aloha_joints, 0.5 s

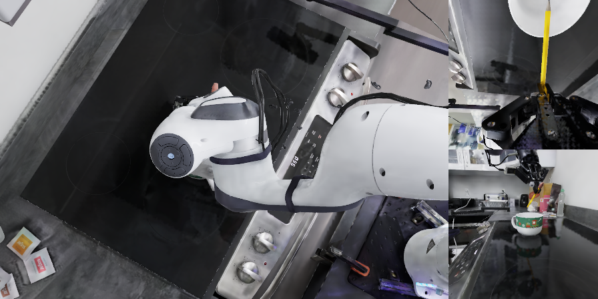R joints 10 14 -2 -116 -44 126 112, 608 -31 196, 14 -55 -82, 97 23 1, 6. Camera 411 268 1152, 12 -22 -97, -88 -48 0
[0.171, 0.239, -0.032, -2.030, -0.765, 2.195, 1.957, 0.07]

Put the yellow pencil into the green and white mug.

[0.184, 0.258, -0.031, -2.003, -0.772, 2.150, 1.979, 0.00]
